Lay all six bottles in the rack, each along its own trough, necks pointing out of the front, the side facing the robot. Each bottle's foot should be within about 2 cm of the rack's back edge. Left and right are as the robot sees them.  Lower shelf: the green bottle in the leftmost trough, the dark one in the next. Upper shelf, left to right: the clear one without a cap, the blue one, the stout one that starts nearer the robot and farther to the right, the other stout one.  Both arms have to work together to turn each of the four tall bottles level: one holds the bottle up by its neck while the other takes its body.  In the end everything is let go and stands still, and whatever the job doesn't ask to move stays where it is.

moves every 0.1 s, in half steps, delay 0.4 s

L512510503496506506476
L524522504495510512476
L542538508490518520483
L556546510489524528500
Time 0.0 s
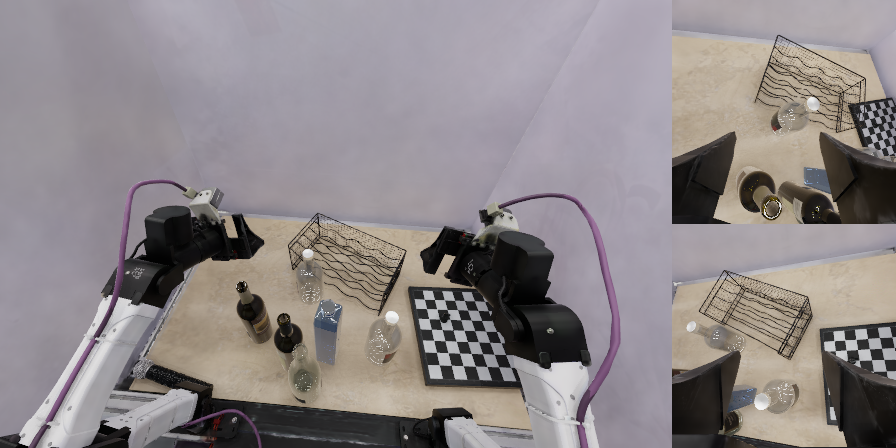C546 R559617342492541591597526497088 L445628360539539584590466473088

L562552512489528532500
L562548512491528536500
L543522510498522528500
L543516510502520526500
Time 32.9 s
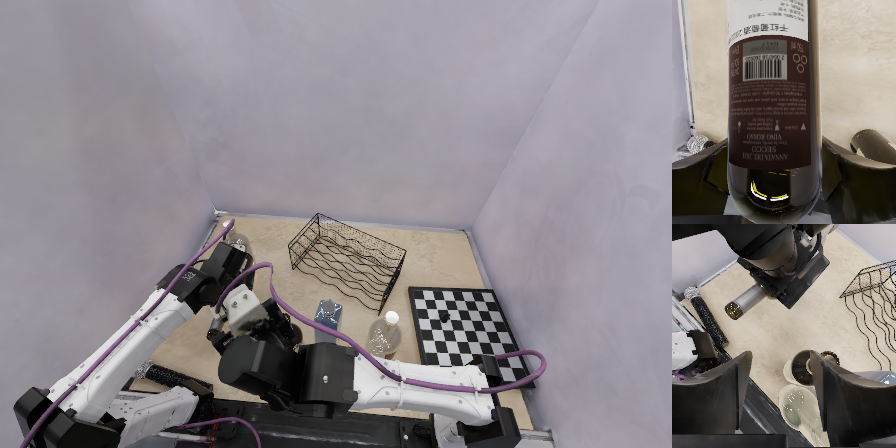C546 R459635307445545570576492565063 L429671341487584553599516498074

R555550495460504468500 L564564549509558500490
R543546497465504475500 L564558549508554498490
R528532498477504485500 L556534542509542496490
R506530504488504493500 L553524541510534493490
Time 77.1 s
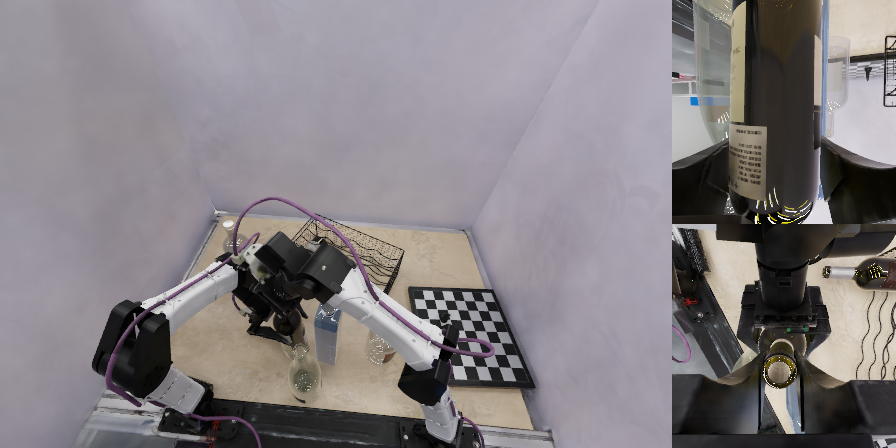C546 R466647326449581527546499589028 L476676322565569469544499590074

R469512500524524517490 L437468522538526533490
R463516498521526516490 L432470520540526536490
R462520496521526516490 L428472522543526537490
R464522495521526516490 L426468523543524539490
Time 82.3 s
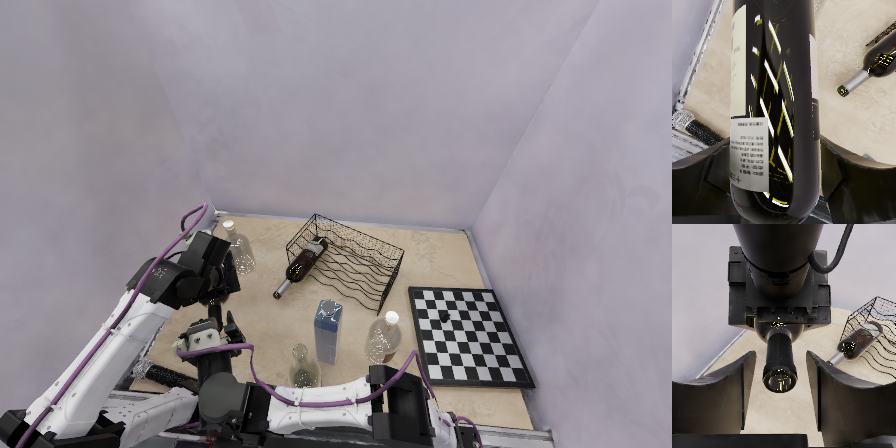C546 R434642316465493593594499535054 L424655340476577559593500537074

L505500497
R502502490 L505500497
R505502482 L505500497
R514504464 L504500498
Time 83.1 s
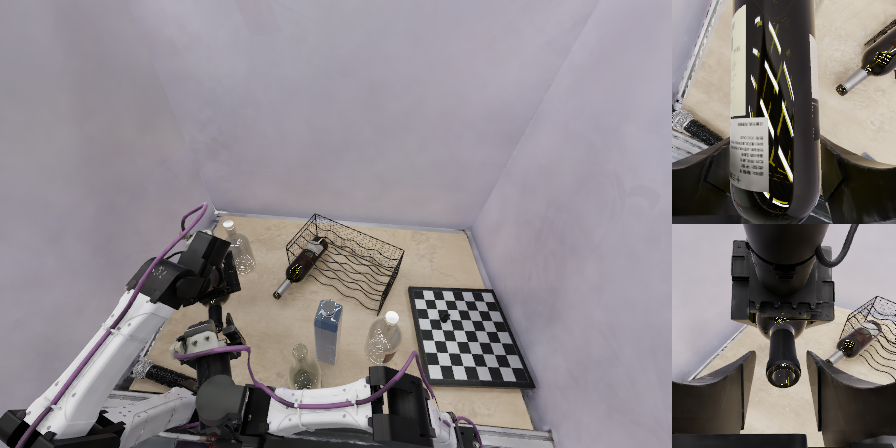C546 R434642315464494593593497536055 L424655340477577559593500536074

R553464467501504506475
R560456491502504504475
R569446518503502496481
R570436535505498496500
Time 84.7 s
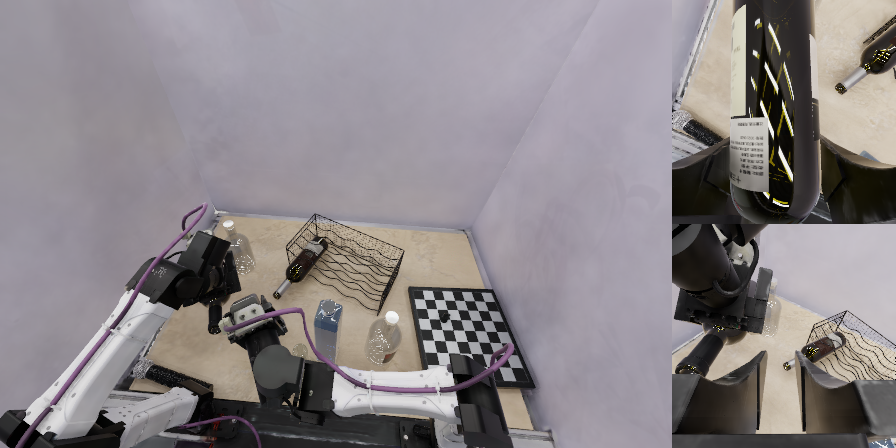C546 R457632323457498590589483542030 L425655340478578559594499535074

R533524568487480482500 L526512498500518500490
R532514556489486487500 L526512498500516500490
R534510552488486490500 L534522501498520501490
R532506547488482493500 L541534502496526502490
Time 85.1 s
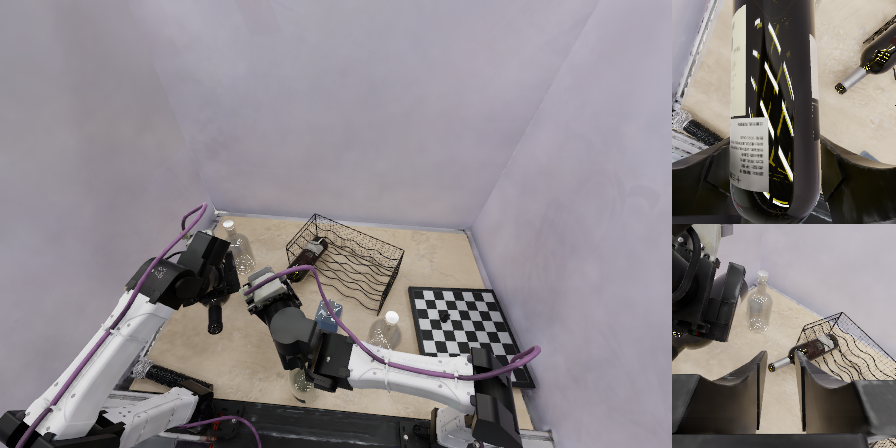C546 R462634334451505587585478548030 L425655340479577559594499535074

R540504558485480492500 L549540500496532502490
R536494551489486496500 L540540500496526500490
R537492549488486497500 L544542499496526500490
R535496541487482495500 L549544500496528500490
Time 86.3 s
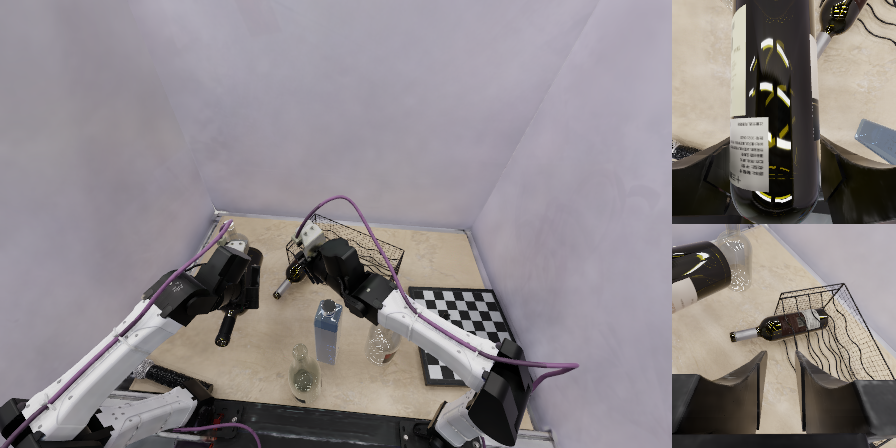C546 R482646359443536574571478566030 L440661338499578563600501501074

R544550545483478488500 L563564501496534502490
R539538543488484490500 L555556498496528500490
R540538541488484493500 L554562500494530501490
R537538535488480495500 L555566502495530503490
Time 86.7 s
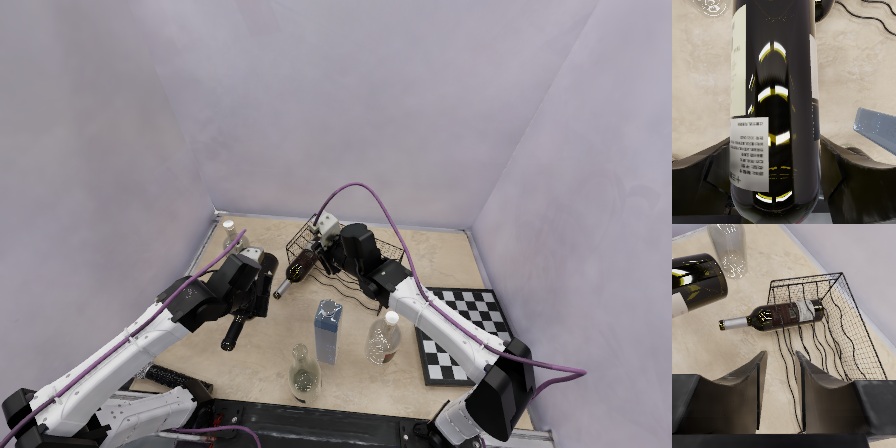C546 R491648365441543568568481571030 L446665337507578562599501487074

R545542542487478495500 L560578500495534503490
R540536541491484495500 L552568497495530503490
R543544537489484496500 L547572500494528501490
R538546533490482498500 L542574504495526503490
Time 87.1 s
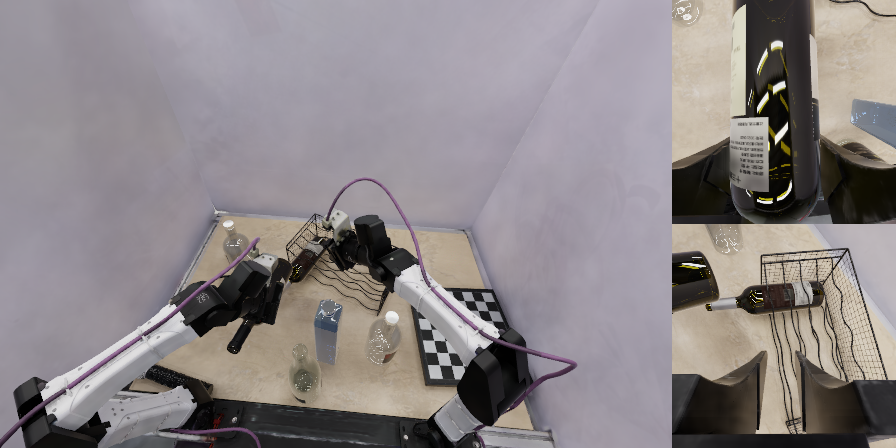C546 R499655370440552561563485576030 L452670337514579560596502474074

R543550539490480498500 L544584508493528504490
R538540537493484499500 L538576504491524504490
R540546536493486499500 L535574507493522504490
R535550534492484502500 L531572514494520501490
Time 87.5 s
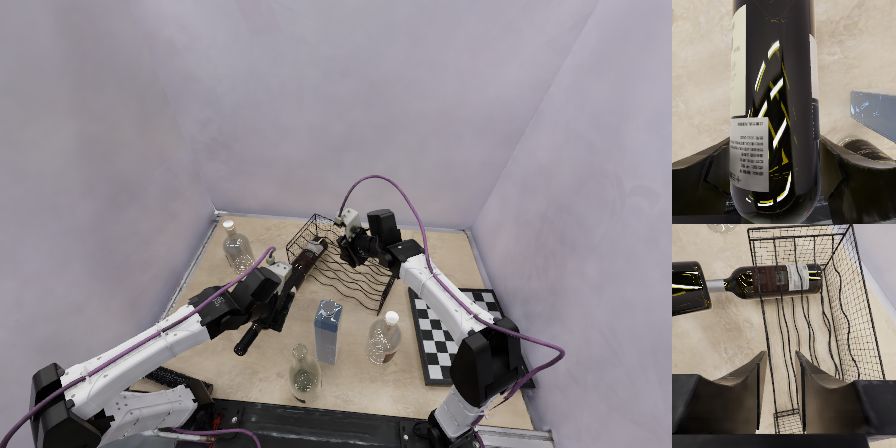C546 R507660375439557555561489579030 L457677336519580556593504463074

R534550537494482501500 L531576518494518501490
R531558541494484501500 L529572524494514501490
R527556538494488501500 L528562526495510498490
R515548531496488502500 L525548528496506497490
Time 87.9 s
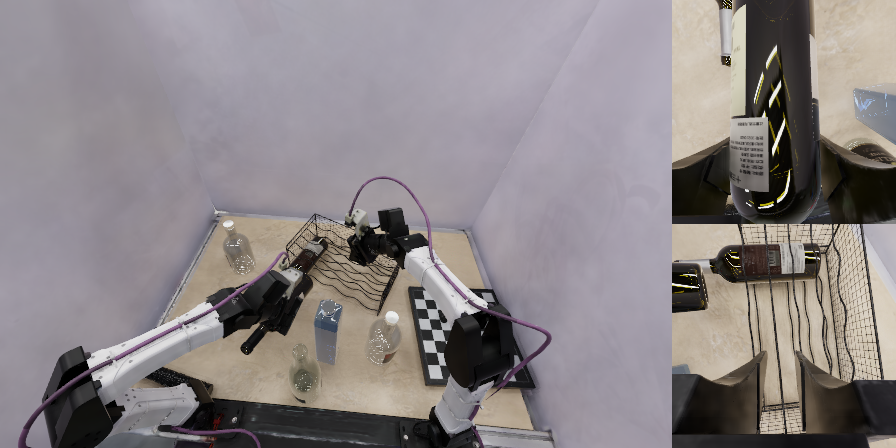C546 R514667380438562548557494582030 L461685338521583552589506454074

R508532525500488504500 L522536523497504495490
R494524523502490504500 L517528512497504495490
R486518520504492505500 L513518505497504495490
R483516524504494505500 L512514503499504494490
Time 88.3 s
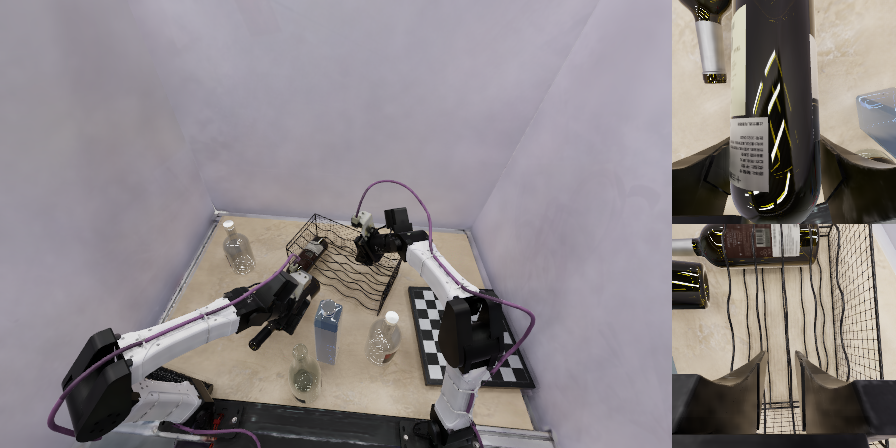C546 R520676385436565541554499584030 L465693342522584550585508448074

R485516523504494505500 L510514502497504495490
R481514525506494504500 L509514500497504495490
R477512527506494504500 L508516498497504495490
R475510526507494505500 L508514498
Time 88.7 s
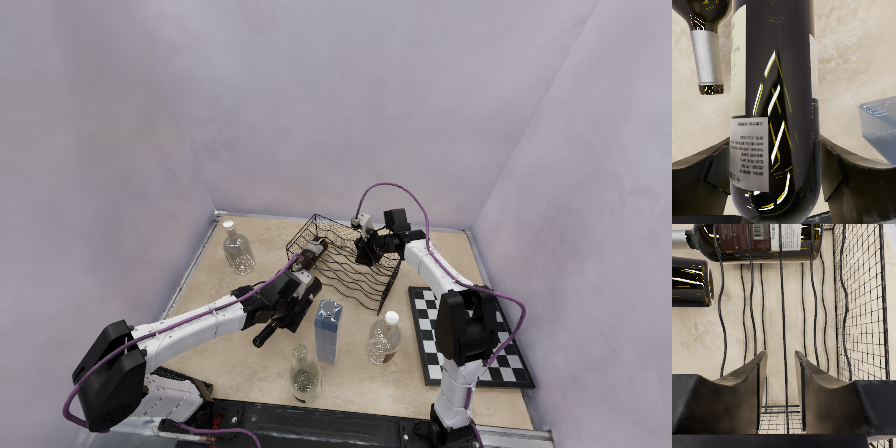C546 R520680386435566539552501585030 L466695344522584549585508448074

R477506527509496505500 L505516496
R483506524509496505500 L499516494
R488502521507498505500 L494514492
R490502520506498504500 L495508494
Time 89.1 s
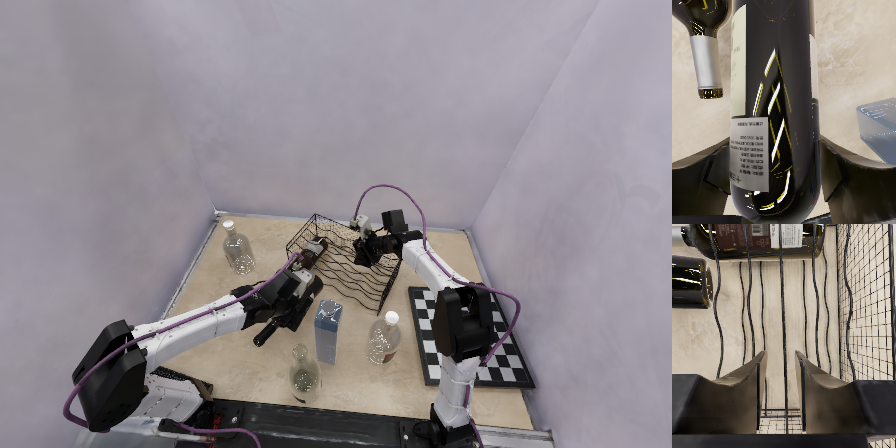C546 R519682387435566537551502586030 L467695345524583550585507447074

R491504518506498504500 L496504497
R493504517504498505500
R492504515
R494502510
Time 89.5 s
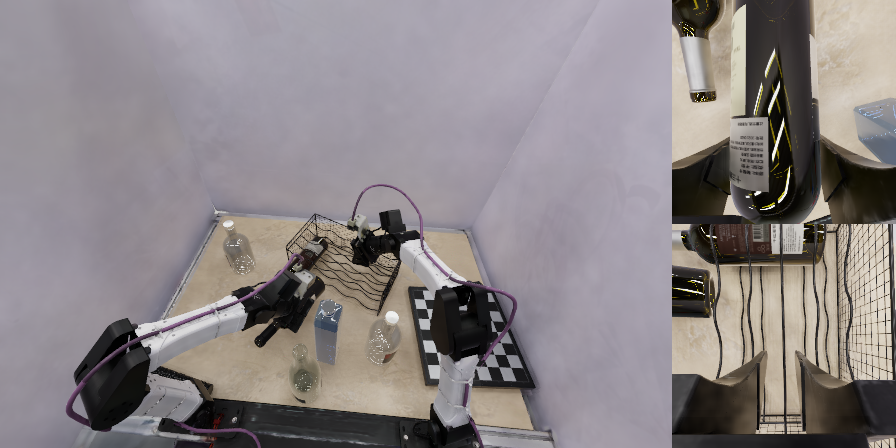C546 R517683388435566538551501586030 L468697344526584548584505446074

R496496506
R497492504
R498492501
hold
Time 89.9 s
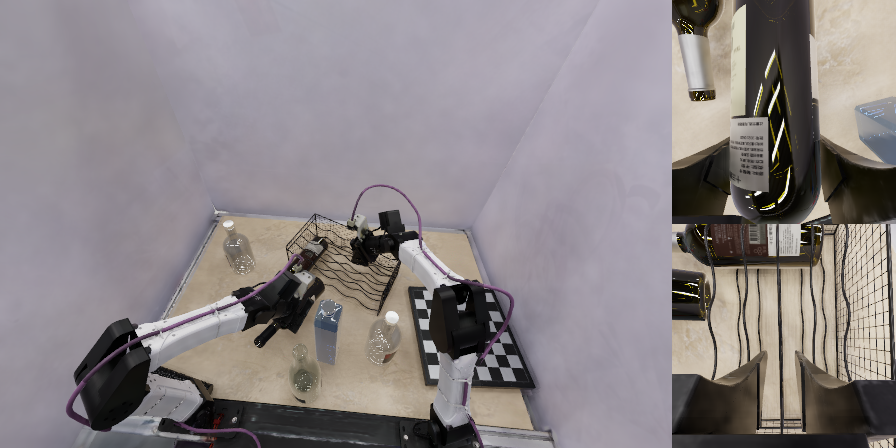C546 R517684389434565538551500586030 L468697344526584548584505446074

hold
hold
hold
hold
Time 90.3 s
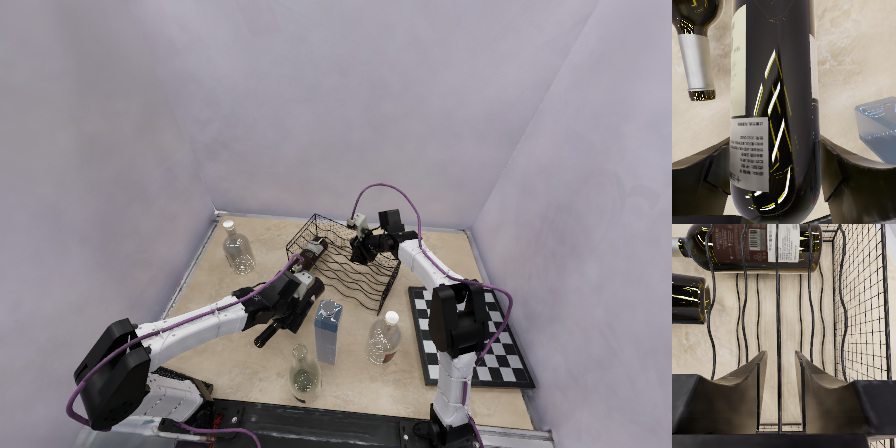C546 R516683391433563539550500587030 L468697344526584548584505446074

hold
R503502496
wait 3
L502502508499500503490
L504508518500500504490
L508506525
L513498531
L519482540506498499490
L524470544509498496490
L524468544509500496490
L523466542511500495490
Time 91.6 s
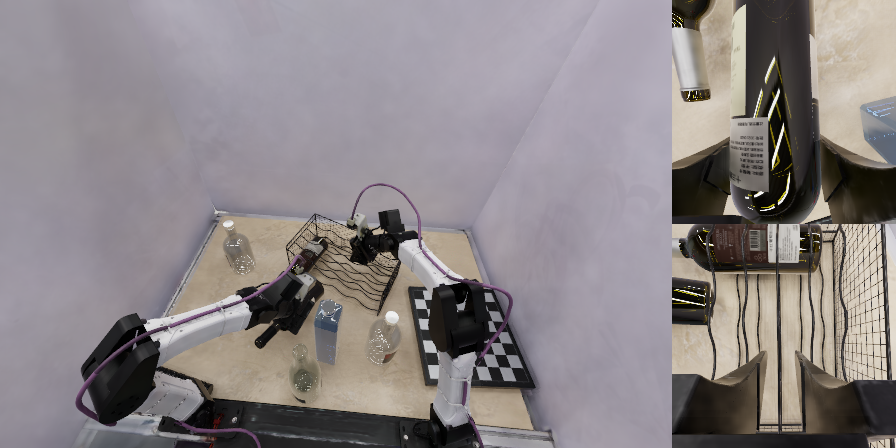C546 R516683391433563539550500587030 L467701344523586545584506446074

L523466542510500493490
L526466543512500492490
L526470545515500490490
L529476546519500489490
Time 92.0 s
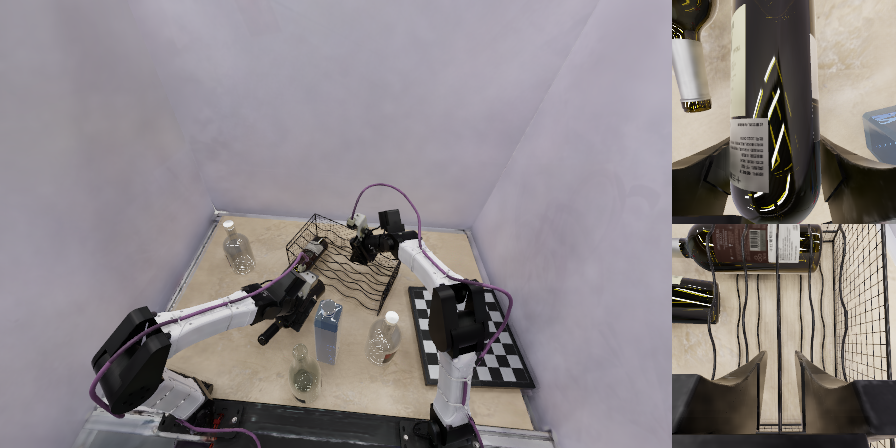C546 R516683390433563539550500587030 L468701346522586545584507446074

L529484546522500487490
L528494544526500485490
L521508539526500485490
L516520532524500486490
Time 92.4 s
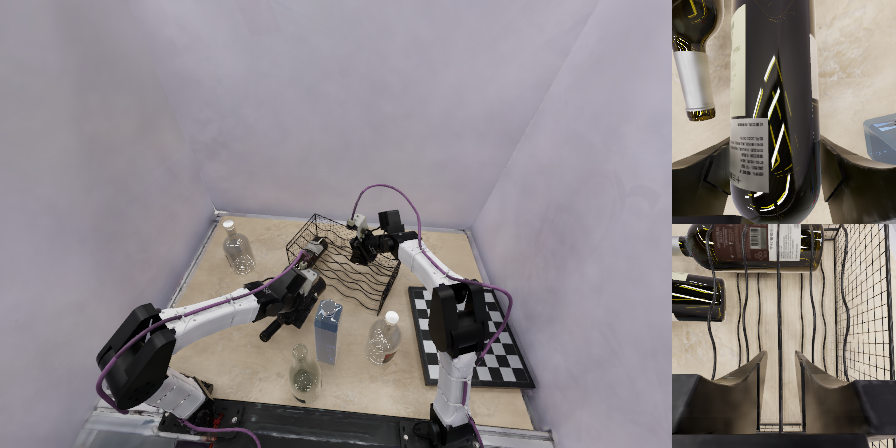C546 R516684390433563538550500587030 L469701349522586546584507446074

L517522534526500485490
L526516543530500483490
L534506555531500482490
L538502564531500482490
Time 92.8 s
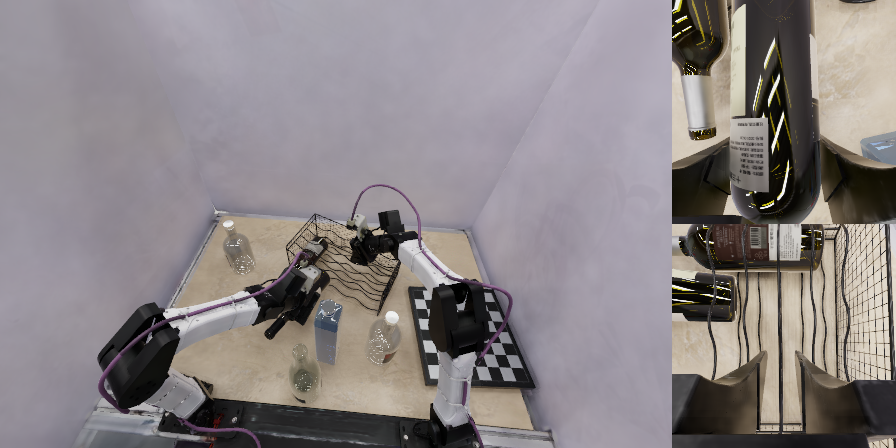C546 R516684390433564538550501587030 L472702353527580554584507447074

L542496568528500484490
L544492572524500486490
L548486579520500486490
L550482585516500488490
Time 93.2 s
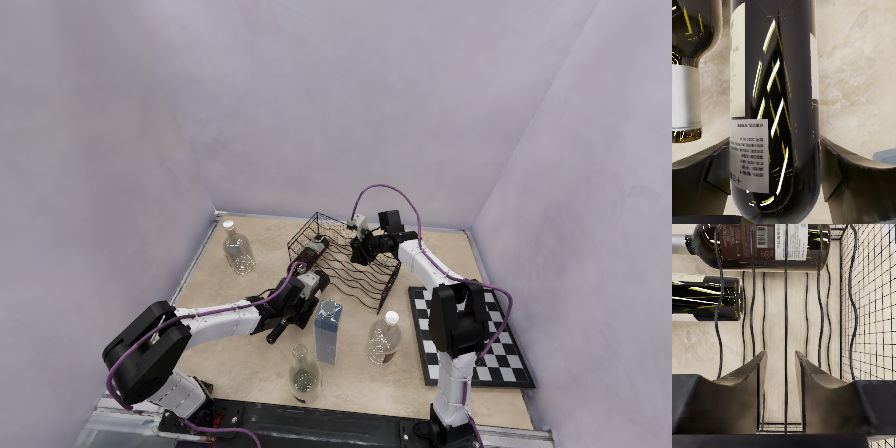C546 R516684390433564538550501587030 L472708355530575560585508448074

L556474591514502488490
L560466595516502488490
L558464592516502488490
L558464587514502487490
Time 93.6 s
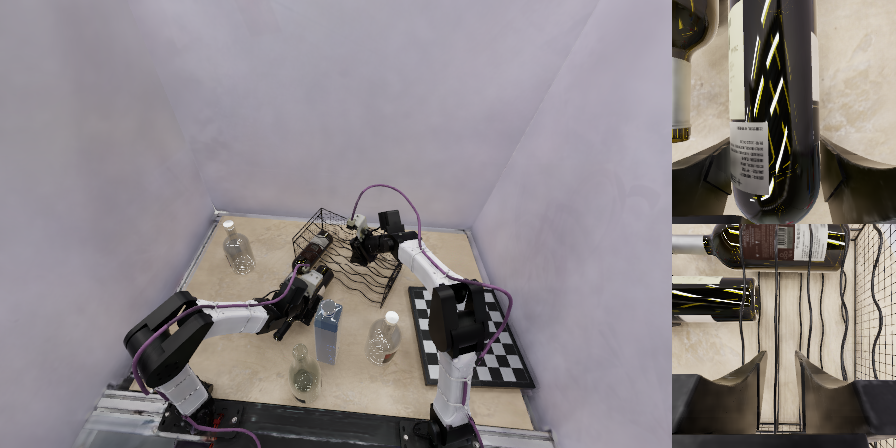C546 R516684390433564538550501587030 L476713361531570564585509448074

L551468577514502487490
L548470570512504488490
R490508507 L537476553510504488490
R481516511501498497500 L531482541510504488490
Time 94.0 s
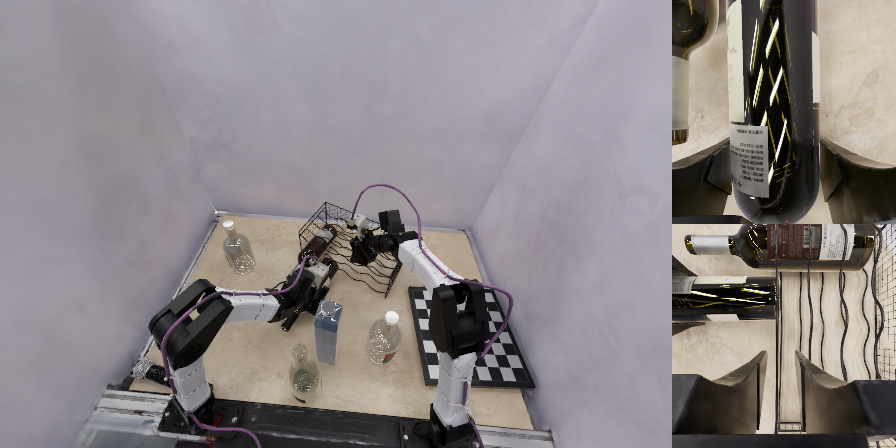C546 R516683390433563538550500587030 L480714370531569565585510449074

R470524517 L527484532509504491490
R460534522 L525488528509504491490
R453540527 L524488526507504492490
R453548536 L523488524507504492490
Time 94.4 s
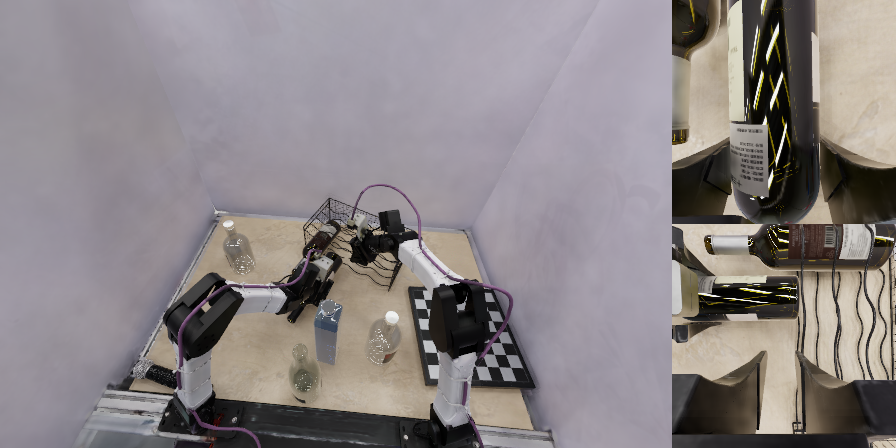C546 R516683390433563538550500587030 L484714376531568567586510449074

R459546538 L522488523507504492514
R463538538 L522488523505504493512
R470526535 L521488521505502493511
R477516531507500501500 L513498514
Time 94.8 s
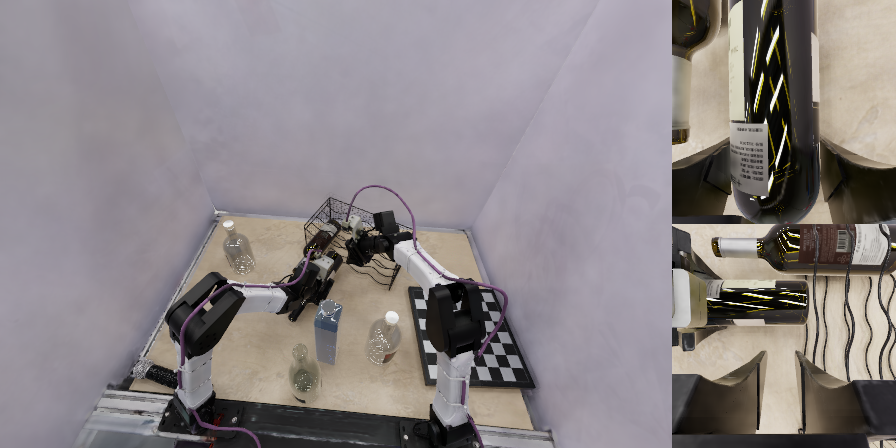C546 R512685390433564537549500587030 L484714377532567567586510449074

R483512528507500501500 L497512488492502502500
R486512527 L483520470487502506500
R485514525504500500469 L468518444486502507500
R487516524504500500469 L456514419482500509500
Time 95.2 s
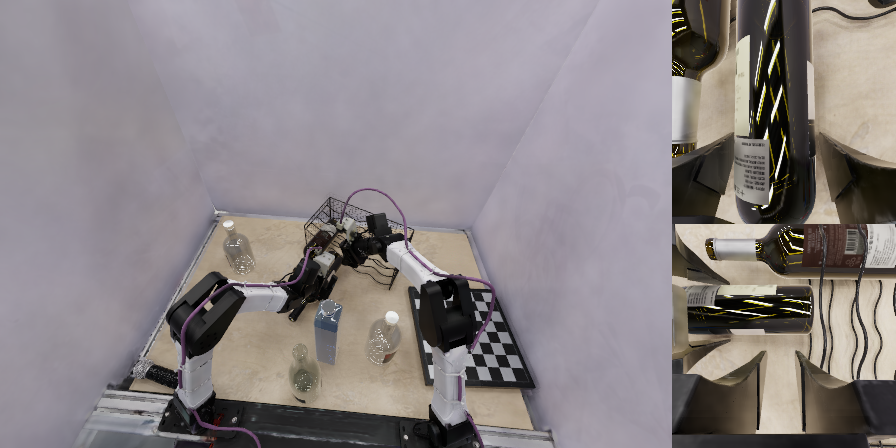C546 R509690391434565536549501587030 L487711380535561571586509450085

R487516520503500501481 L443512397480500510500
R491514509 L445500396482500509500
R495504504 L453498407484500508500
R497494504 L460508413484500508473
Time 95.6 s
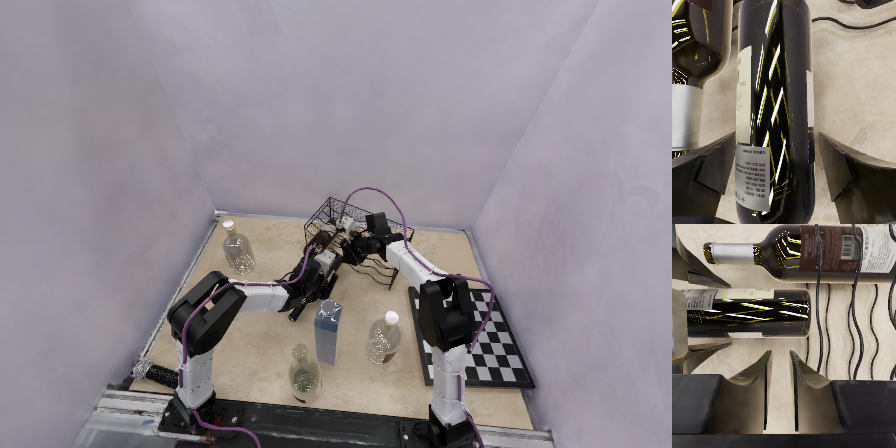C546 R508689393433564538549499587009 L487710380535561571586509450085

R499492503 L461518421482498509473
L460526424480498510480
L461526430481498511486
L463526433483498511486
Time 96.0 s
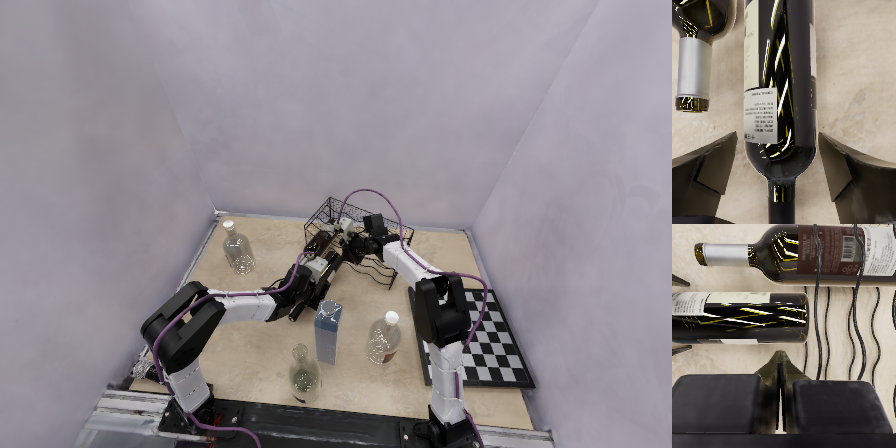C546 R507692394433564538549499587000 L481708372535563570586508450085

R503502496 L466524439483498511486
L467524442485498510490
L468524444486498512490
L467522442486498512490
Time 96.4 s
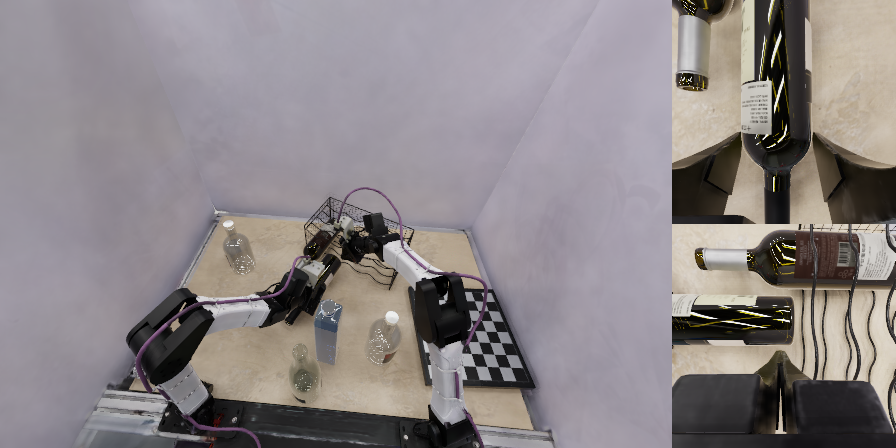C546 R507691395433564539549499587000 L479706366535565568586507449073

L467522442486498512490
L468522449487498509490
L472522456488498508490
L474522461488498508490
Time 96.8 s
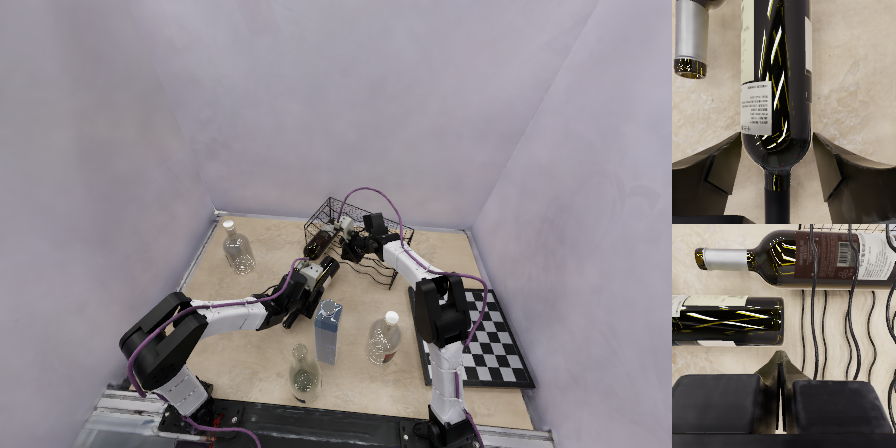C546 R507691395433564539549499587000 L477706363534566567586507449073

L475522463488498508490
L475522463488498508490
L475522463488498508490
L479522466488498508490
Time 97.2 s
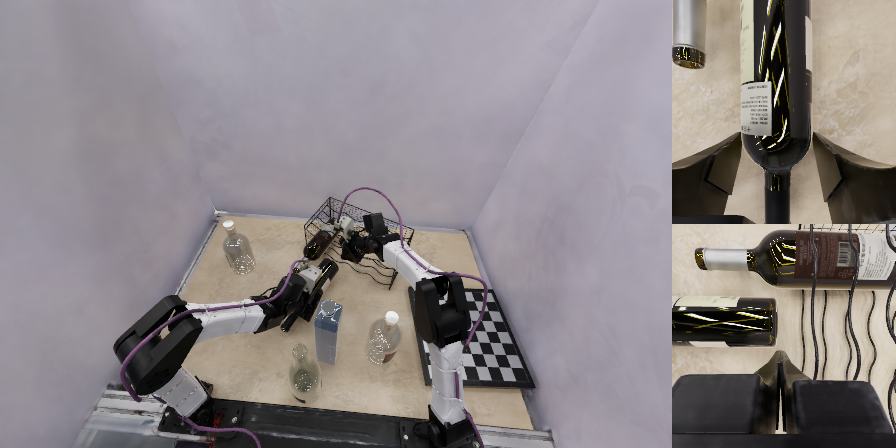C546 R507691395433564539549499587000 L476706361534567566586507449073

L482522473491498509490
L486520480493500508490
L488520486493500508490
L488520486492500506490
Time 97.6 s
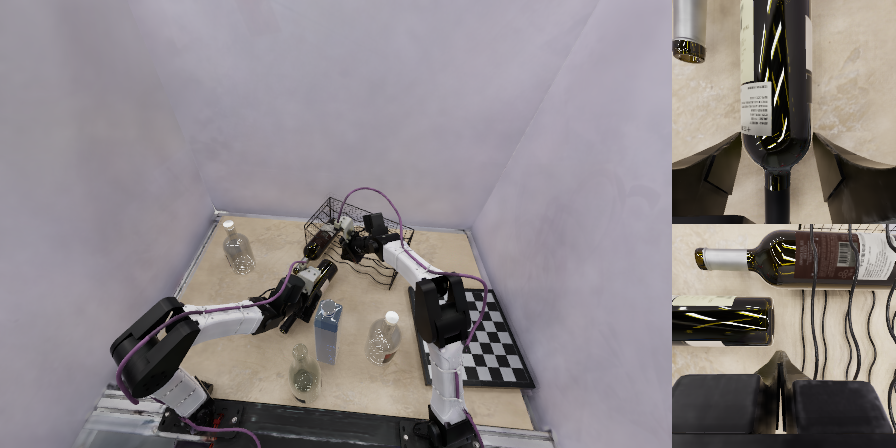C546 R507691395433564539549499587000 L475706359533568566586507450073

L490520489492500506490
L490518489494500505490
L491516491494500505490
L491516491494500505490
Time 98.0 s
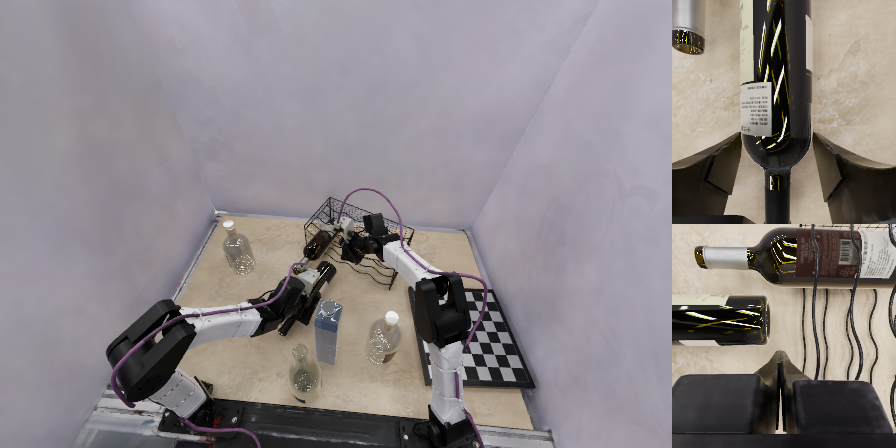C546 R507692395433564538549499587000 L475706358532568566586507450073

L493516490495500504490
L494516492495500504490
L492516493495500504490
L492514493495500504490
L494514492495500504490
L494514492495500504490
L494514492495500504490
L494514492495500504490
L494514492495500504490
L494514492495500504490
L494514492495500503490
L492514493495500503490
L492514493495500503490
L494514492495500503515
L494514492495500503515
L495512494495500503514
L524466526512502488500
L534452537517502485500
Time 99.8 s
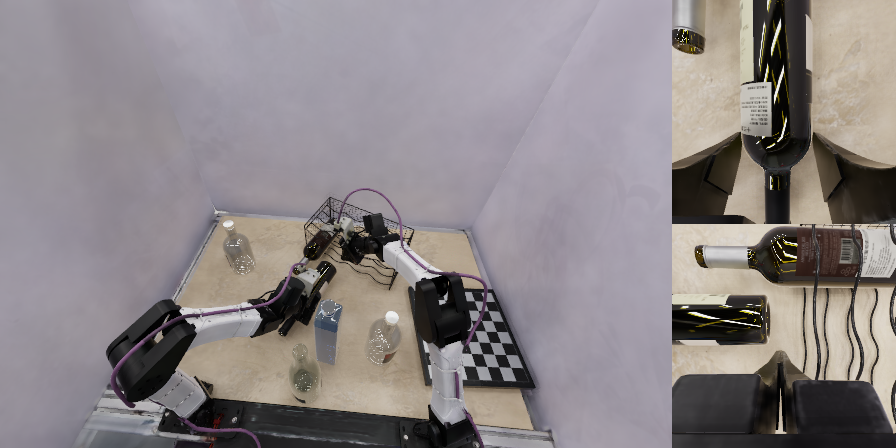C546 R507692395433564538549499587000 L475707358532568566586507450073

L533454535517502485500
L533452535517502485500
L531454536517502485500
L531454536517502485500
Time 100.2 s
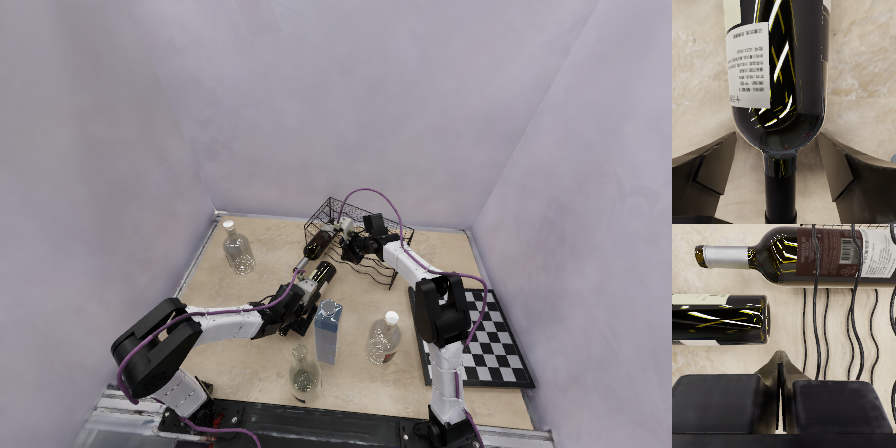C546 R507692395433564538549499587000 L469715352525578558586510450087

L537464549519502484500
L542476558516500483500
L538494559513500485500
L530514557506500490500
L520522546504500494500
L519518540504500494500
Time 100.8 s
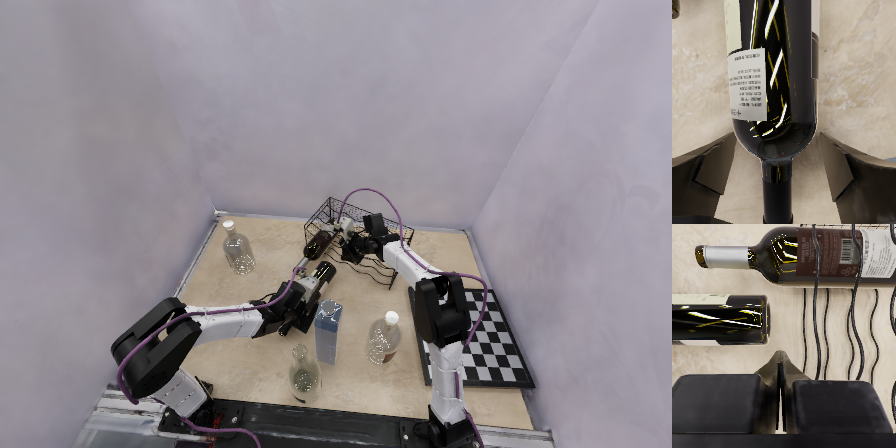C546 R507692395433564538549499587000 L473711355529574561586508449087

L518508533505500493500
L514504529505500493500
L510502520505500496500
L505502515
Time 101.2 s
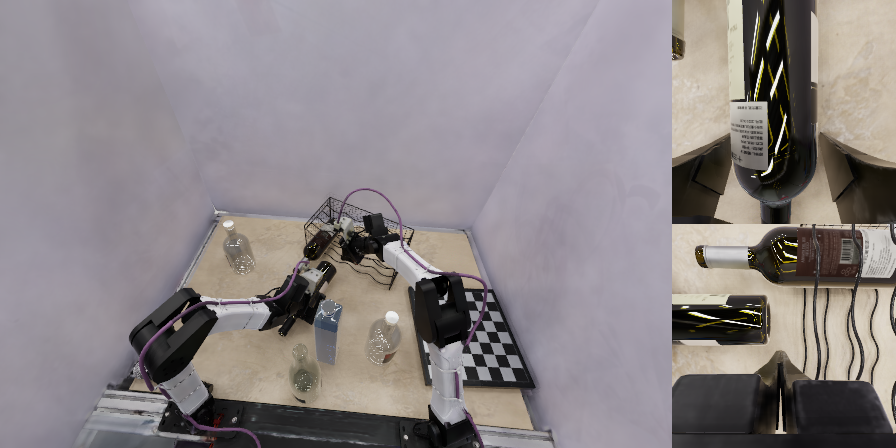C546 R507692395433564538549499587000 L477713362532571563586506450087

L502500508
L500500504
L499502503502500499460
L497502504502500499460
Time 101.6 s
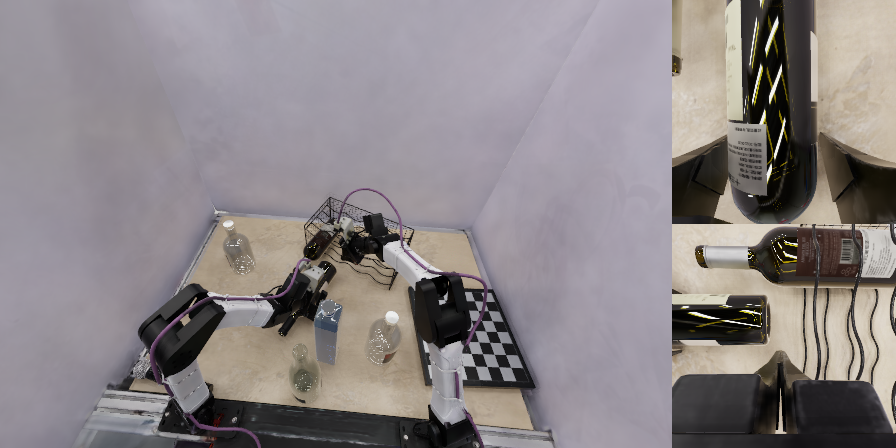C546 R507692395433564538549499587000 L478714364534569564586504450087

L497502504502500499460
L499502503502500499460
L499502503502500499460
L499502503502500499460
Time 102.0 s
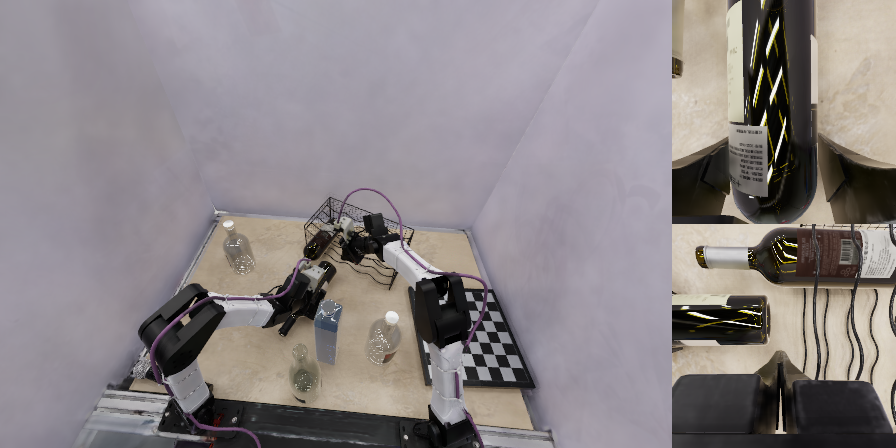C546 R507691395433564538549499587000 L478714365534569564586504450077

hold
hold
R491490500508500498534
R482482500516498497534
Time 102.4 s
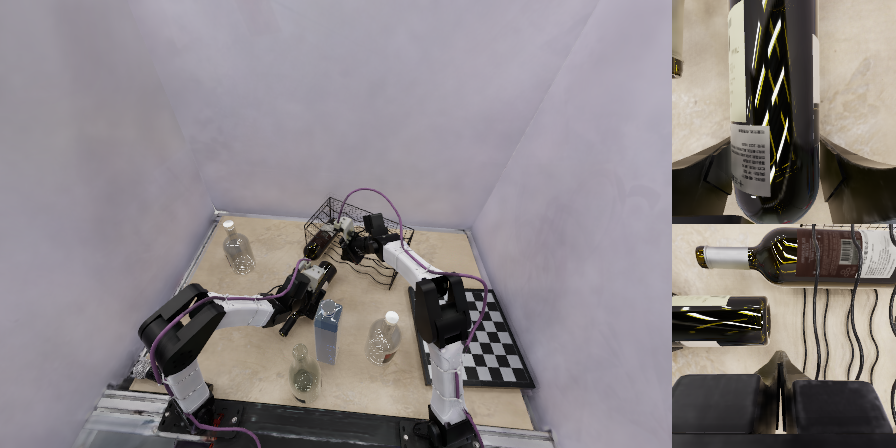C546 R507691395433564538549499587000 L479714365534569564586504450074

R478472509528496493528
R471460523542496491500
R475458539553496490500 L498490501
R482464549558500487500 L497476499
R490468561559502489500 L499450498
R491470569561502488500 L499424498
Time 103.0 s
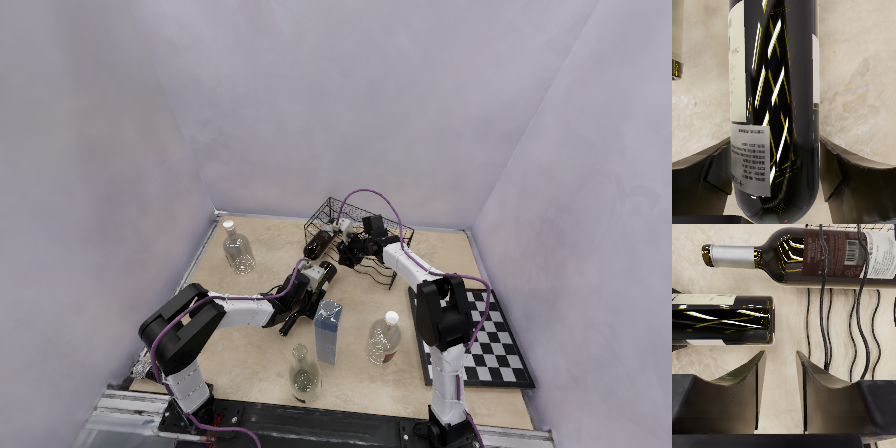C546 R505690393433563539548496588033 L479714365534569564586504449074

R490472570555502489500 L493422490496500502490
R487476569551504491500 L493422486496500502490
R478488564539504492500 L489422472496500502490
R471510559526504494500 L482420460493500504490
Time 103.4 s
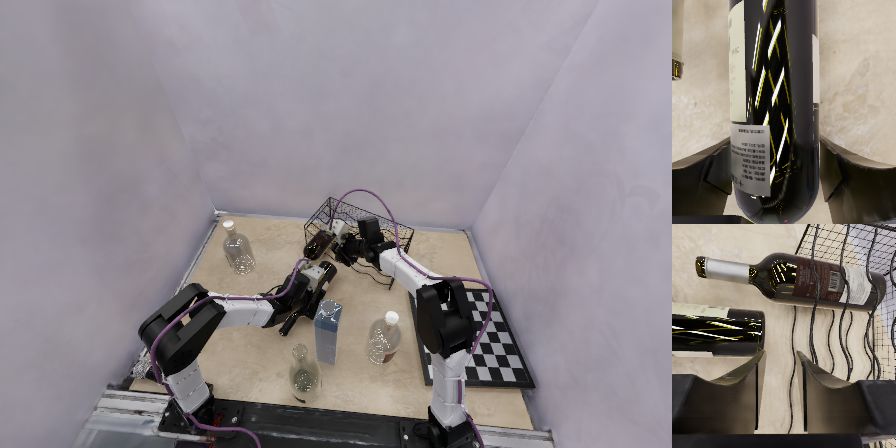C546 R503687396435557550545476586033 L478713365534569564586504449074

R475524545515502495500 L475418443489500505490
R481528538509504496500 L471418436487500506490
R488522530507504496500 L484426450493500504490
R490510529507504496500 L485430447493500504490
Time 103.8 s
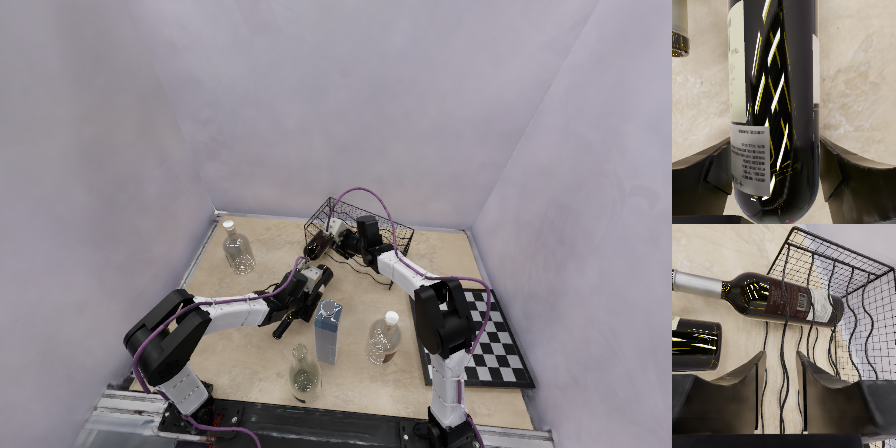C546 R502683403436548560544458580033 L474711359530576558586505449074

R489510528508502498500 L485434447492500502490
R489510528508502498500 L483434452492498502490
R492518520505502497500 L486432458496498500490
R495516512 L490436467497498499490
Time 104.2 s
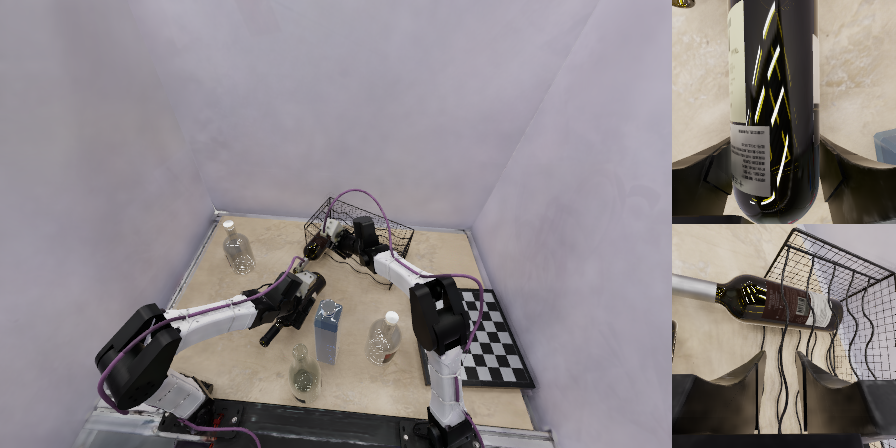C546 R500685404437548561543456579033 L468706350525582551585507447074

R496504506 L495440471499498498490
R498490505 L498442479499498498490
R500486504 L503442483
R501492502 L507442492504498494490
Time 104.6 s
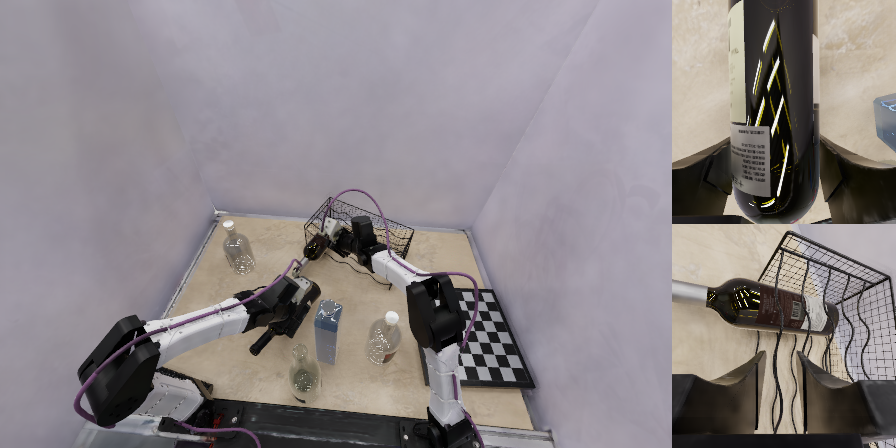C546 R499686407438547563543454578033 L463703341521587544584507446074

L508444494505498493490
L508444494505498493490
L508444494505498496490
L507442492505498496490
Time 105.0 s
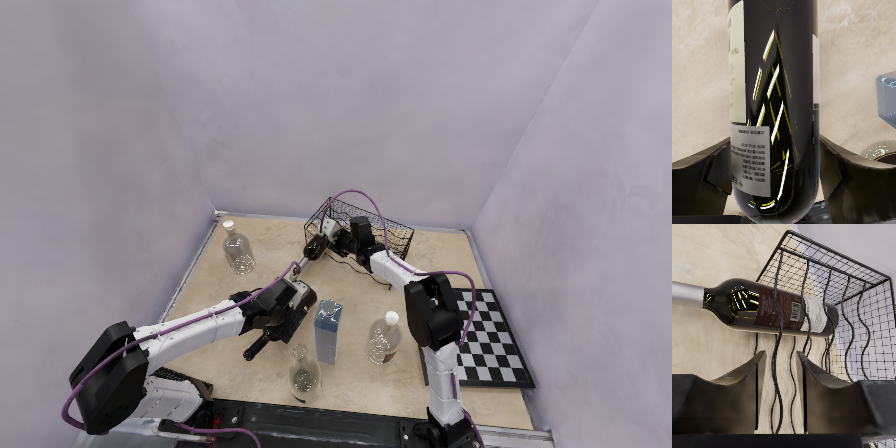C546 R499686408438546564544453577033 L461702337518590540583507445074

L510444497505498493490
L510446502507498492490
L512448505509498491490
L512450507509498491490
